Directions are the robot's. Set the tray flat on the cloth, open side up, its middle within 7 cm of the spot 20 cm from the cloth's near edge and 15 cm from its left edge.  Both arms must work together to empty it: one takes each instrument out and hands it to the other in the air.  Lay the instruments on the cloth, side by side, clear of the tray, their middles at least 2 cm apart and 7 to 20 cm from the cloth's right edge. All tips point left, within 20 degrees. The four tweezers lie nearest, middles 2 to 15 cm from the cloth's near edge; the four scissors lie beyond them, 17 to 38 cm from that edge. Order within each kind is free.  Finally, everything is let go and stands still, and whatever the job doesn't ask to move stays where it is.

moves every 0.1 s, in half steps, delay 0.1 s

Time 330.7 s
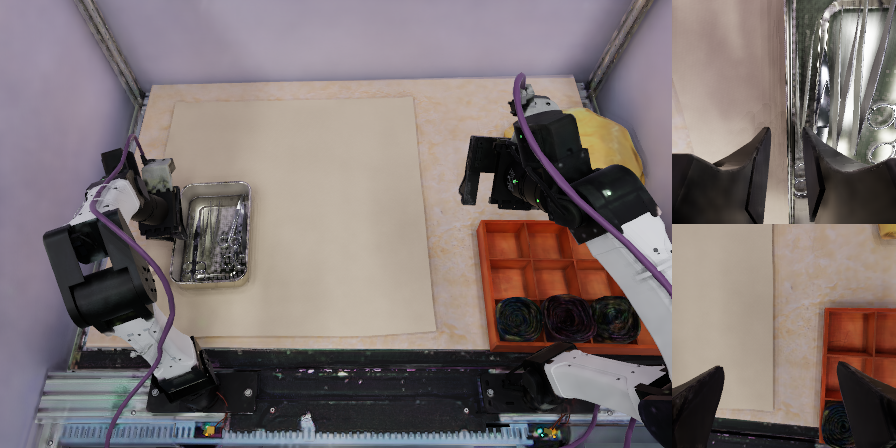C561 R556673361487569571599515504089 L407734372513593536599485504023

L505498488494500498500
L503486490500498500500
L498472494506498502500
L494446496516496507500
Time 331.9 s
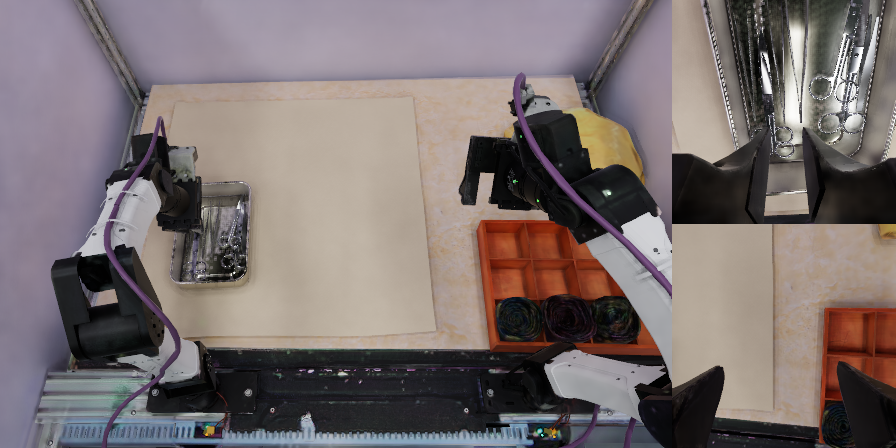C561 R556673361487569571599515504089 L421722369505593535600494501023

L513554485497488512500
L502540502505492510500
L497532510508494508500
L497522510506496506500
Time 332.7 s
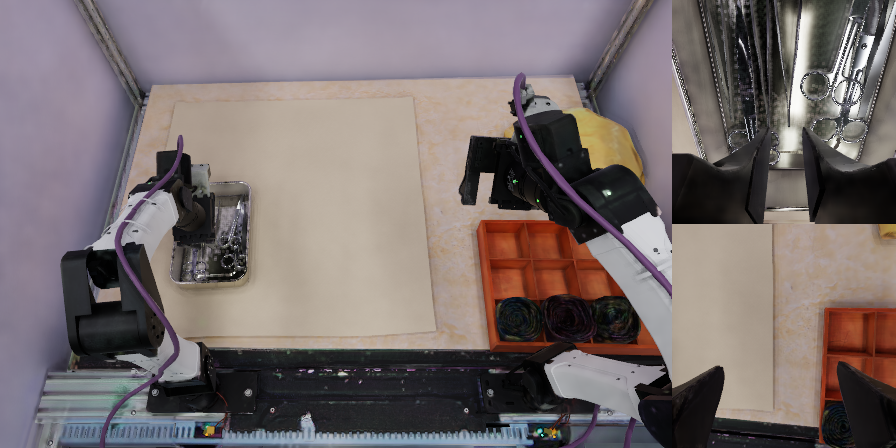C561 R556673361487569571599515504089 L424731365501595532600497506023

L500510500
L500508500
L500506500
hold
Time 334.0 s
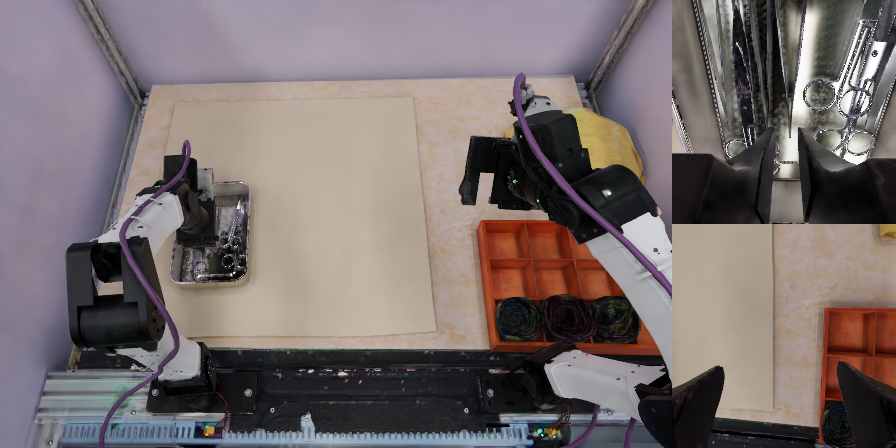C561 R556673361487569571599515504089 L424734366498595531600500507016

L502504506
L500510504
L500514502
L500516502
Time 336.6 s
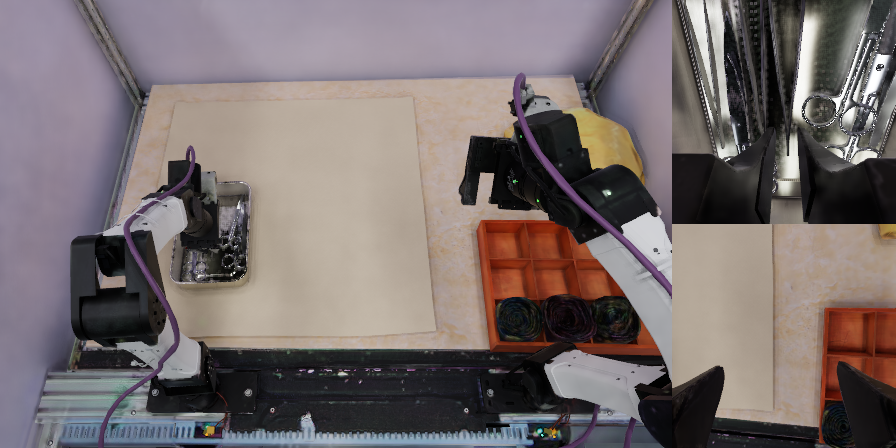C561 R556673361487569571599515504089 L424739367498594533600500506015

L500506498498500498486
L498506496498500500492
L496506494
L496508494
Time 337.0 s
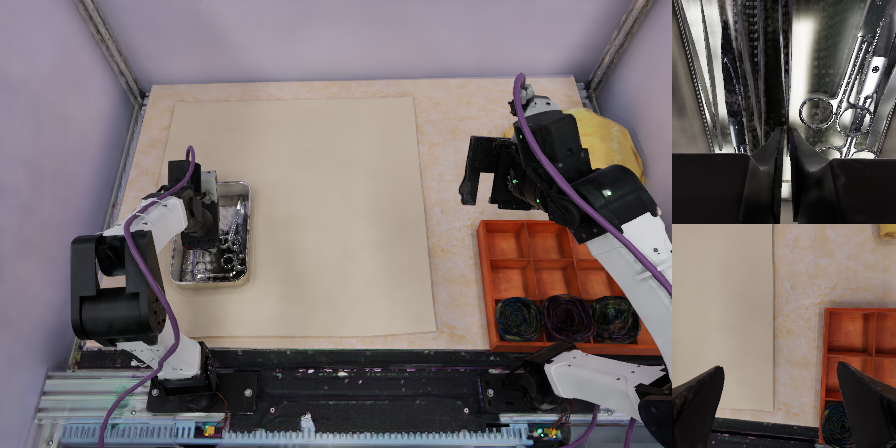C561 R556673361487569571599515504089 L425739367499594534600499506003

L496506494
L496506494
L496506494
L496506494
L496506494
L496506494
L496508494
L496506494
L496506494
R492500506502500506468 L497484490508498500499
R483500511503500514468 L497462486516498501499
R467502522506500528477 L499416482526498501499
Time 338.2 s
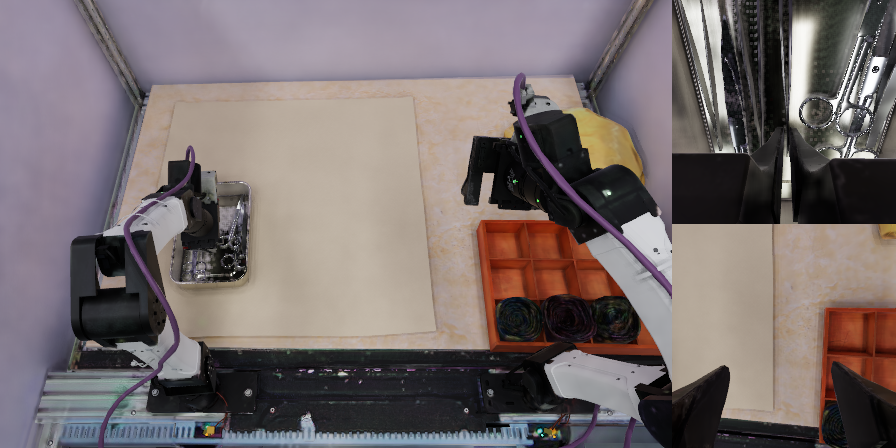C561 R555673361486569571599516504070 L425739367499594535600499506002

R452502533510500541500 L499368484532500502499
R441496543513498553500 L529350514545494485499
R435486550517498561500 L558362529548490465499
R429478552520496567500 L590394541547492443499
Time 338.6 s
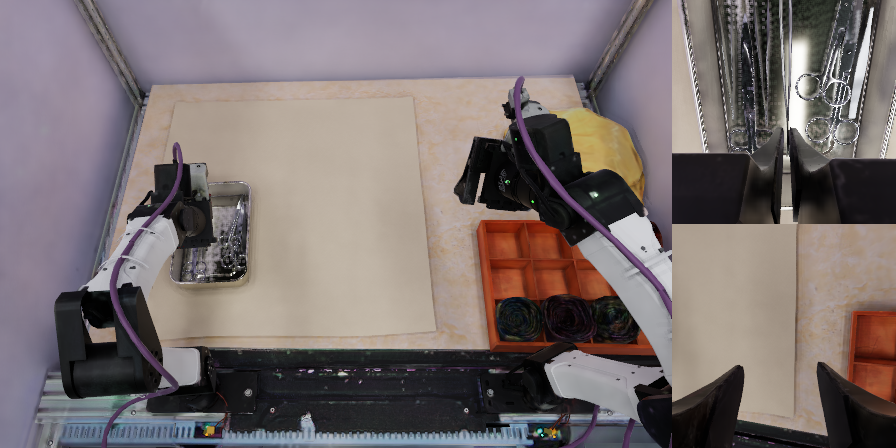C561 R550677364476567570595530505058 L426724366499586551600497507002

R425472552520492569500 L613416549548496429499
R425466548522490569500 L625418553551502419499
R427458546522488571500 L632416548551506415499
R428456542522484571500 L634400546549514411499
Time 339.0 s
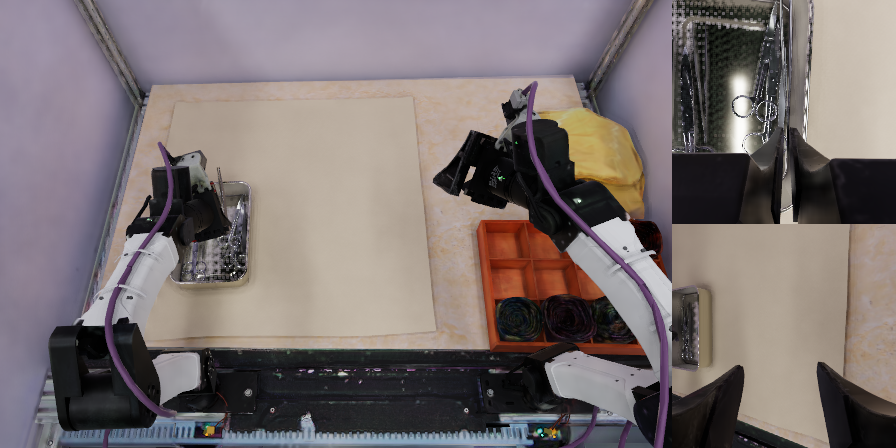C561 R541679370458555572584554508058 L439716370519572566594468508002

R430456538522480569500 L636386542551520409499
R434456534520476567500 L639374530547530409499
R436458530520472565500 L639368516545538410499
R441460523518468565500 L636362500541548412499
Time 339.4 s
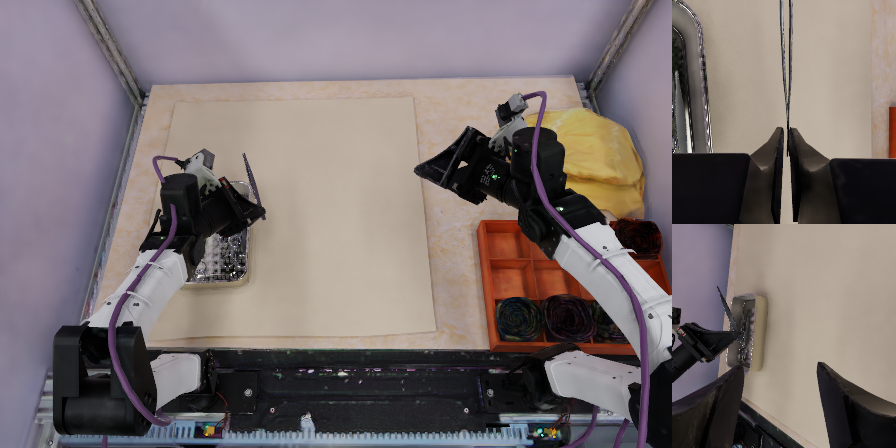C561 R532679374439537570563576516058 L457709375547548574574433496002

R443456515520464563500 L633366486537554416499
R448456503521460559500 L628368467530562422499
R452454495523456557500 L625364453530568428499
R455456483523452551500 L617370443528570437499
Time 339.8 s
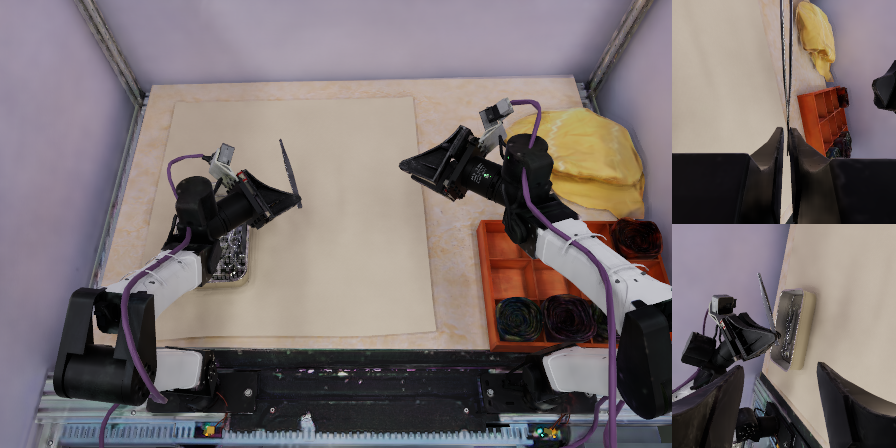C561 R524680377423517561538589524058 L476699374575517564540411477002

R459462474523448547500 L612380434525570447499
R460466466522448539500 L599396444524556461499
R458470460522450533500 L588404459524542471499
R456470463521464523500 L565418478523524481499
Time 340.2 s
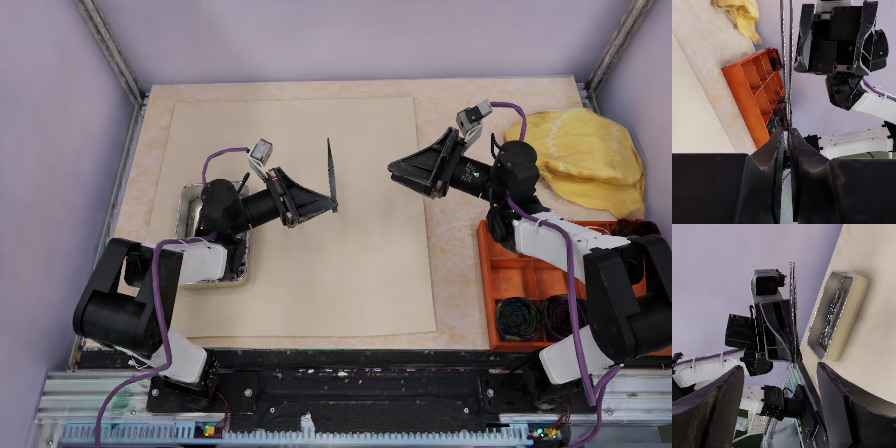C561 R517680376410497543513594532058 L494691366592496539510406468002

R454468469519476515500 L547436491521512487499
R459464478515486511500 L524454499516504493499
R471466490514492507500 L512462507512500495499
R476474503510498505500 L503464510512498495499
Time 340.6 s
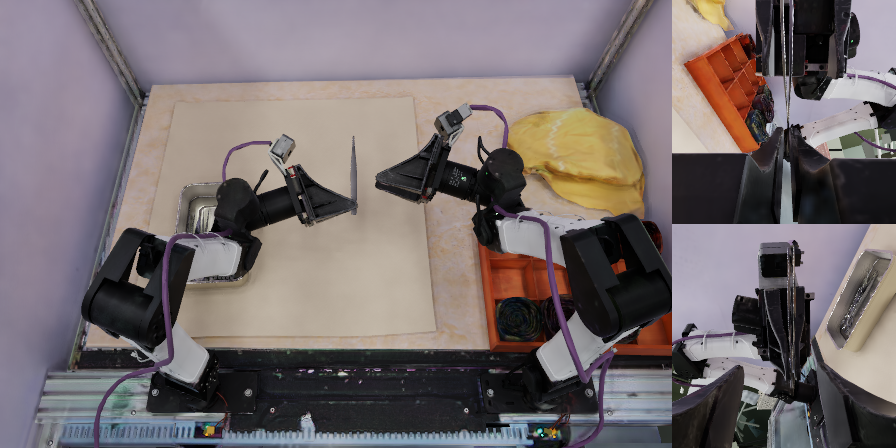C561 R511680371405490531502593537058 L501686363595490530502407464002

R473476511508500504500 L501464512512496495499
R469478512508502504500 L501464512512496495499
R465480512508504504500 L501464512512496495499
R467482516508504502500 L501468510510498497499
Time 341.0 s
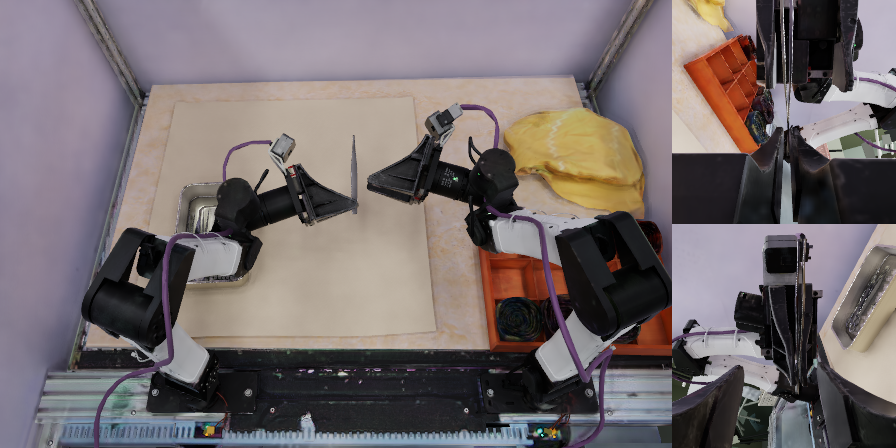C561 R507679370405489528500593538058 L501685363595490531502407463002

R467480518508506502500 L502476504508498496499
R473480520508506502500 L500486500
R477484519508506502500 L500492498
R485488519506506502500 L500494496
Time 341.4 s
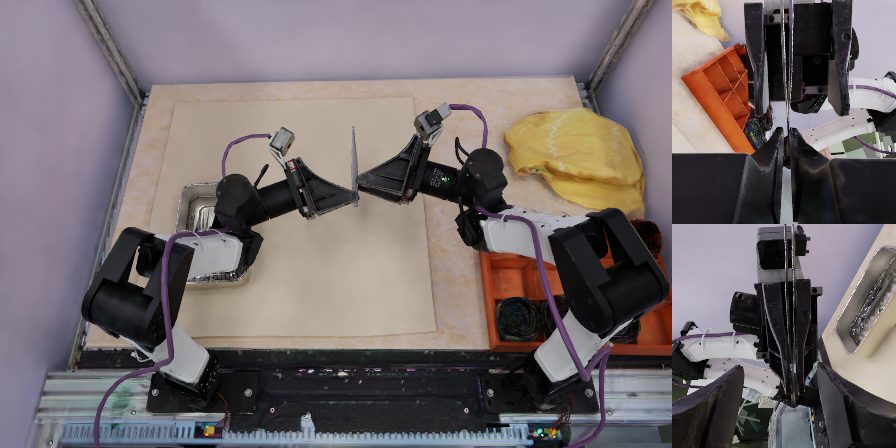C561 R502678369405488528500592538058 L501682365594487532501408460002

R491488520506506502500 L500494496
R495484518506506502500 L498494496
R495482516508504502500 L498498496
R495480514508504502500
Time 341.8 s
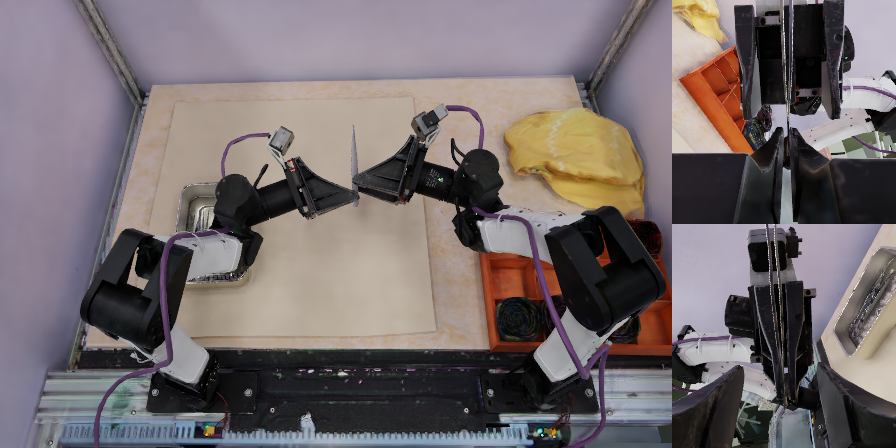C561 R501679370405488529500593538058 L501681364594486531501409459002

R495480514508504502500 L500504500
R495484512506504502500 L500506500
R498492508 L500506500
R500500504 L500506500
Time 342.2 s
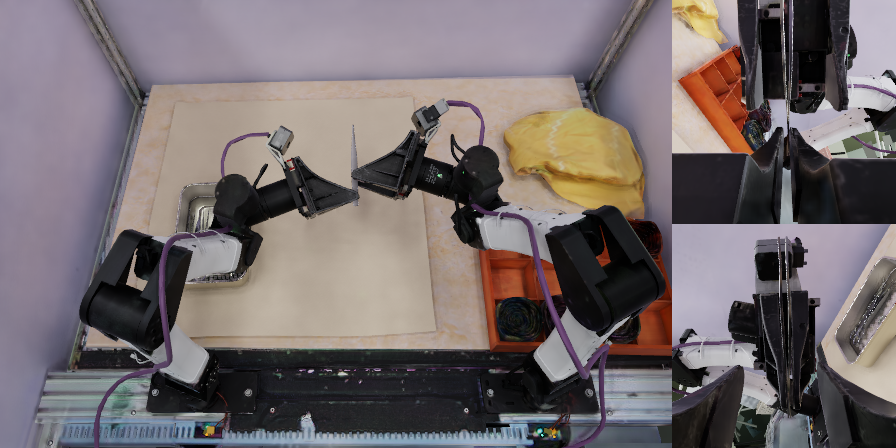C561 R501677371406486530500592540058 L501681364594486531501409458002

L500506500
L500506500
L500504500
L500504500
L500504500
L500504500
L500504500
L500504500
L500504500
L500504500
L500504500
L500504500
L500504500
L500504500
L500504500
L500504500
R500500498500500500460
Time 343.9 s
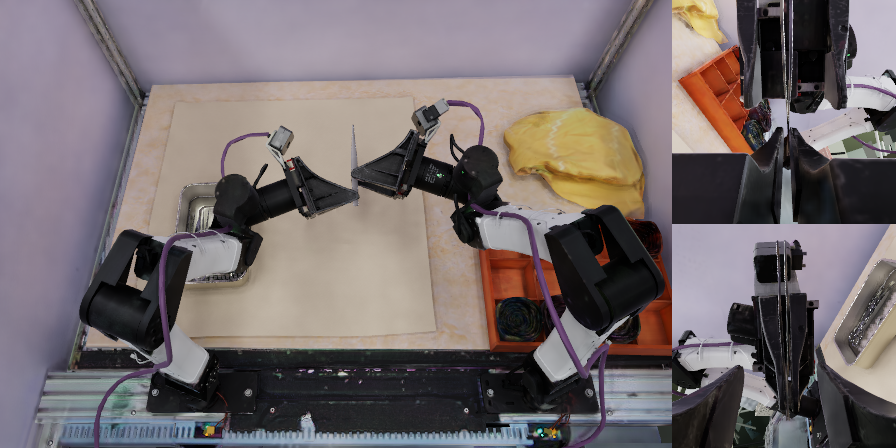C561 R501677372406487530500591540058 L501681364594486531501409458002

R500500498500500500460 L500504500
R500500500500500500460
R500500500500500500480
R500500500500500500486 L500504500
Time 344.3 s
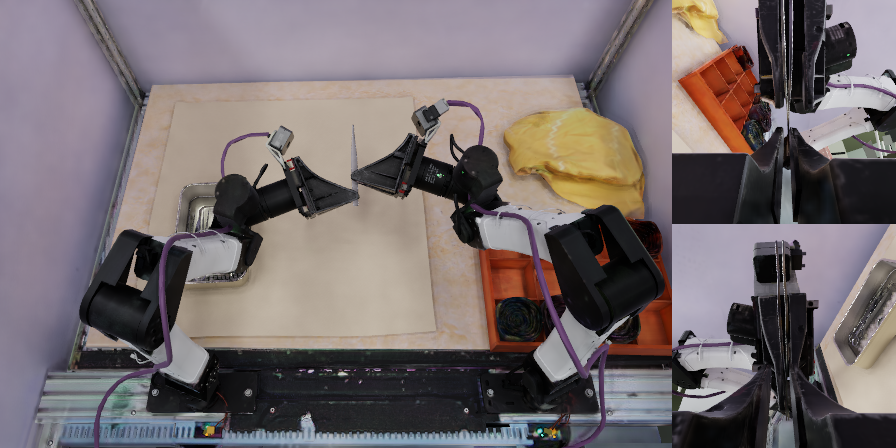C561 R501677372406487531500592540009 L501681364594486531500409458002

R500494496 L500508500
R500494496 L500508500
R500494496 L500508500
R500494496 L500506500
R500494496 L500506500
R500494498 L500506500
R500494498 L500506500
R500494498 L500506500
R500494498 L500506500
R500494498 L500506500
R500494498 L500506500
R500494498 L500506500
R500494498 L500506500
R500494498 L500506500
R500494498 L500506502
R500494498 L500504500
R500494498 L500504500
R500494498 L500504500
R500494498 L500504500
R500494498 L500504500
R500494498 L500504502
R500494498
R500494498 L500504500498500502514
R500494498 L500504500498500502511
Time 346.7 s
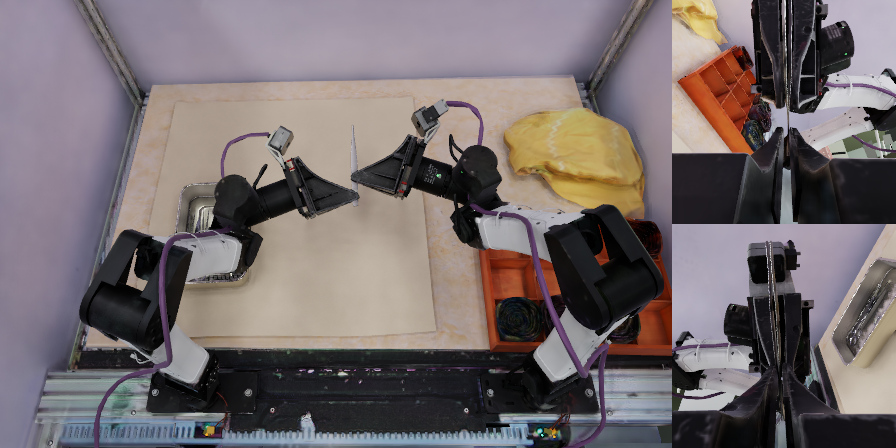C561 R501678372406488531501592540004 L501681364594486531500409458002

R500494498 L500504500498500502509
R502496502 L500494500
R502496502 L500492500
R502496502 L500494500
R518502499502502496497 L480494501
R534508496504502494497 L460494500
R525540479510504472497 L425502514502488504500
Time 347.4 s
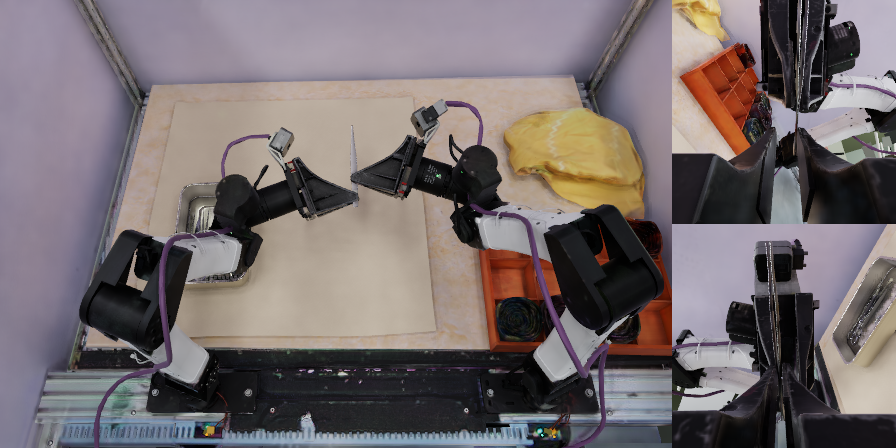C561 R501677371405487530501591540004 L501682364594488531501408460014

R512574463513504453497 L392510530499474510500
R495614446518500429497 L377524553499454524500
R482670437515498409497 L384516560504446534500
R480714431510490392497 L393520554505444548500
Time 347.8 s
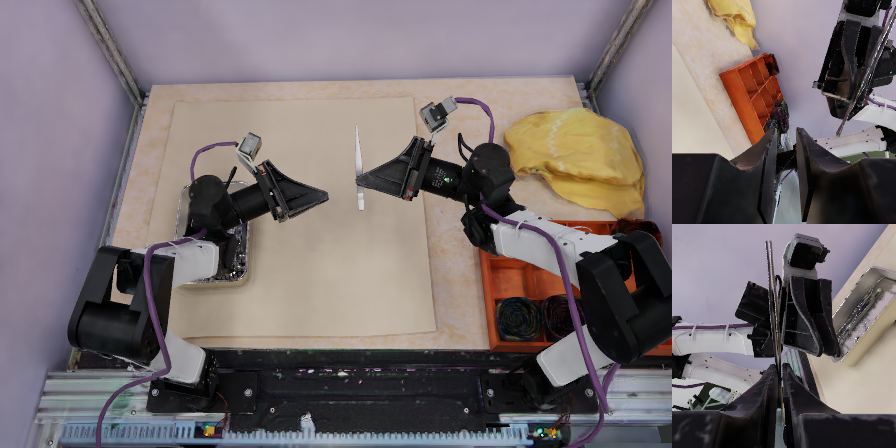C561 R502673365405492529511582556004 L486688369589498545514406468013

R494726432511486384497 L391540558499440558500
R514710431517478385497 L383554555490444568500
R528682427524470389497 L375554553488448573500
R543660420530460394497 L370548539483456579500
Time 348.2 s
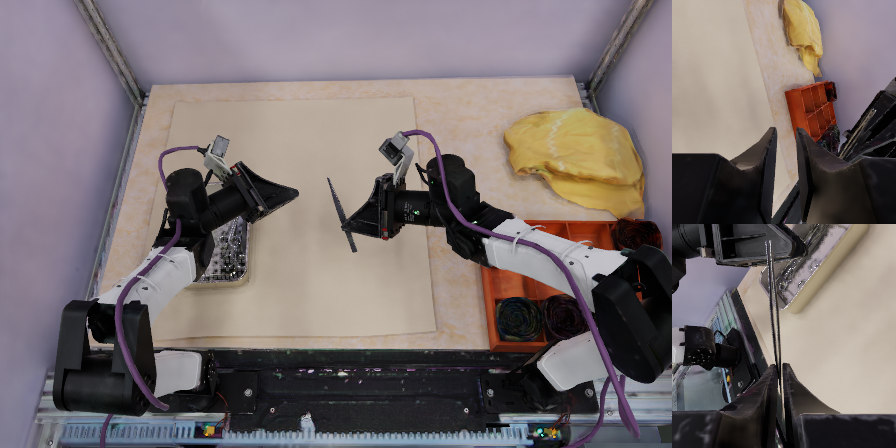C561 R496694355408530524538565566004 L471695375572523566546413480013

R553648417530452398497 L367546522481464583500
R563636417528446399497 L366542504475476585500
R571630418526440401497 L362536494471484586500
R577628420524436401497 L363536482465492584500
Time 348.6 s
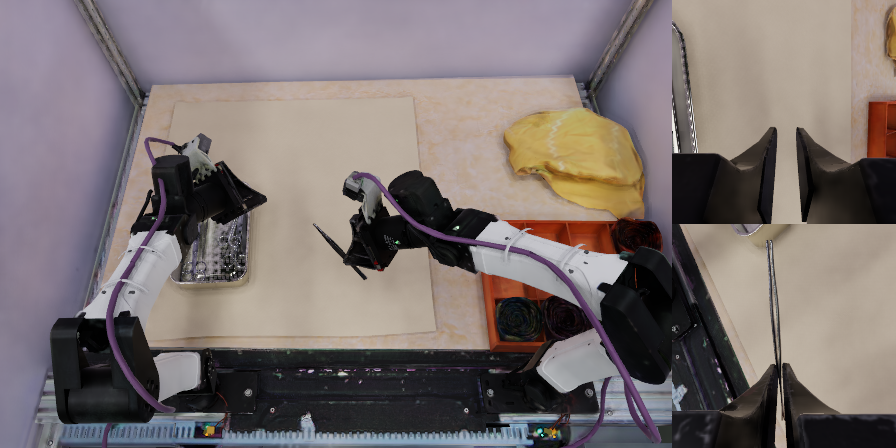C561 R496706343420558516542534584004 L453705376546556569577436501013

R585632421522432401497 L365542474459498584500
R590628427515432407497 L368550460453508579500
R592616435513434413497 L368550454452514575500
R587608449508446426497 L384560461458516564500
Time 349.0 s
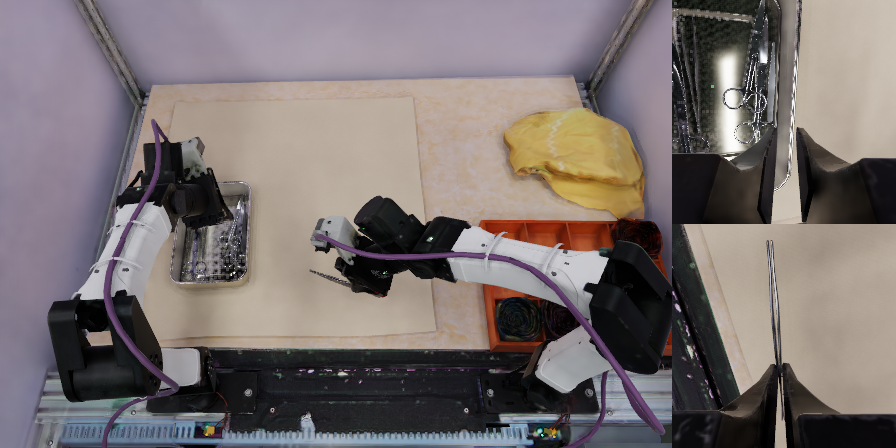C561 R500717333440580507522508597003 L436714370520584551595471510013

R578604458506454436497 L400568468465516554500
R568596468499468450497 L432570490482512537500
R563594476494478458497 L453570509497506524500
R563582478490486463497 L471556522507500512500
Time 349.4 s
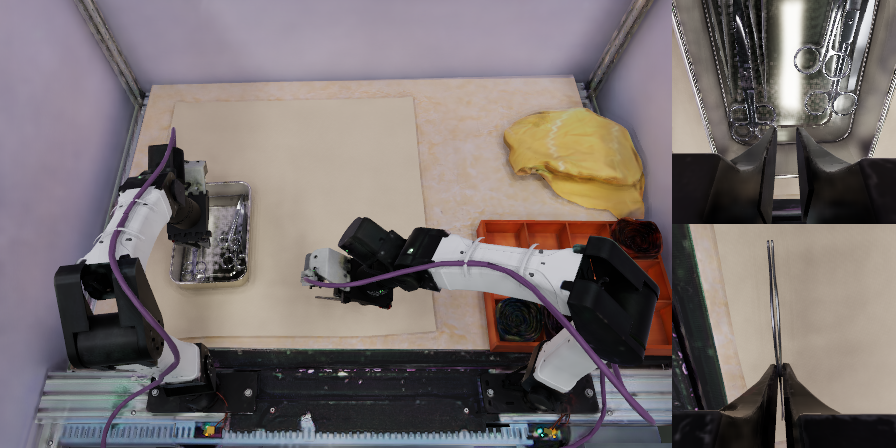C561 R503724330453588505505497600003 L424726361503596528600496503013

R561572475488490467497 L478538541518496507500
R557564475488492469497 L479512555524494505500
R556560473488492469497 L481498557526494505500
R558560473488492469497 L483490553524494505500
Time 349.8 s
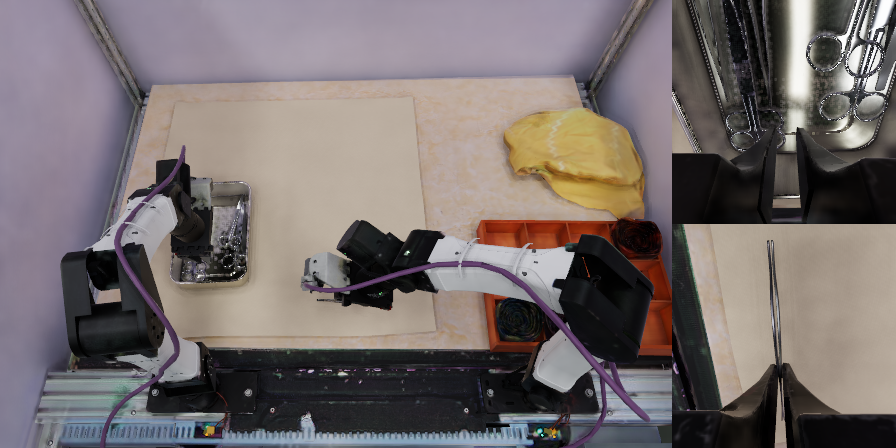C561 R503726331455589506503495600003 L423734359502597524600498501013

R558562473488492469497 L485490549520492505500
R556556473488494471497 L486490543518492503500
R545538477489496475497 L488490543518492503500
R531516484493498486497 L488490541518492503500
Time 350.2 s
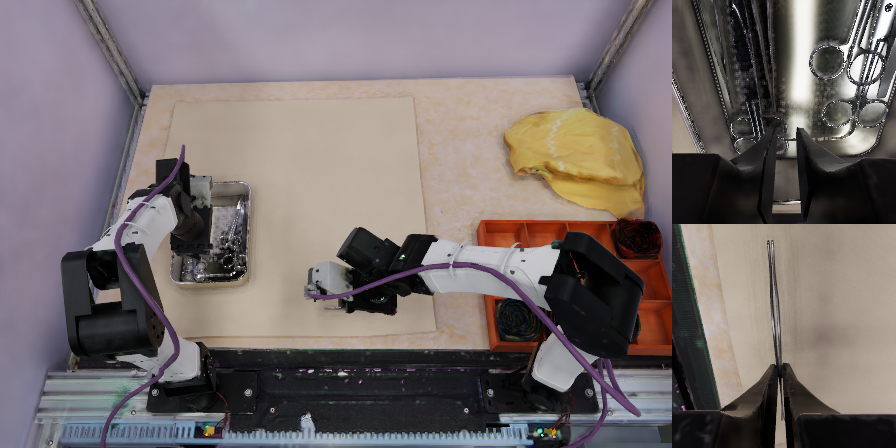C561 R507732329461592503501498600003 L423734360501597526600499501013

R519502491496498492497 L490490535516494501500
R508498496 L495492526512494501500
R504498496 L497494518506496500500
L501496510
